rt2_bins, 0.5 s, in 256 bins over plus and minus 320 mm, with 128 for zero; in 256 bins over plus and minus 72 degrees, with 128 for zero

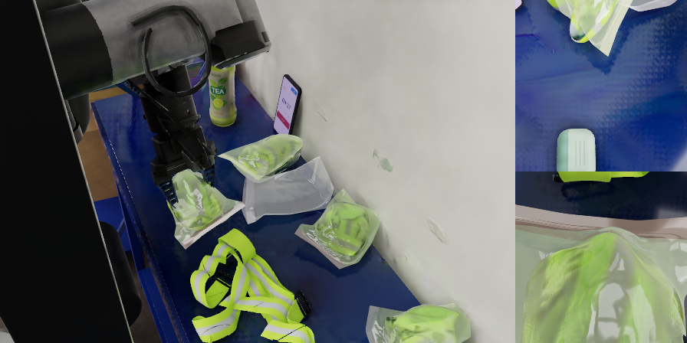R 224 -30 78, 7 -34 -94, -98 -18 -1, 63. L 240 241 176, 47 -51 -72, -74 -67 0, 101. Camera 37 -740 789, 31 68 -66, 91 -41 0

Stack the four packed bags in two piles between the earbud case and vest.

0 127 128 117 128 128 128 199 128 128 128 128 128 128 0
